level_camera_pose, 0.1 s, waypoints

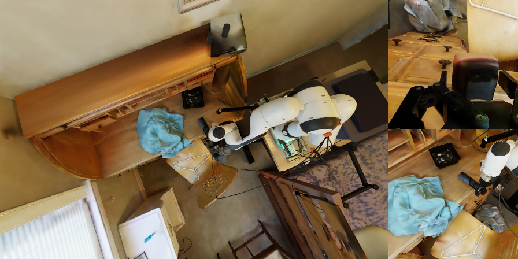R 135 1059 93, -2 100 1, -85 -1 -52, 77. Camera 1063, 0 99 15, 100 0 0
R534765273498600501415499448077

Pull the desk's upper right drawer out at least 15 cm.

R536757273499600501415500448076
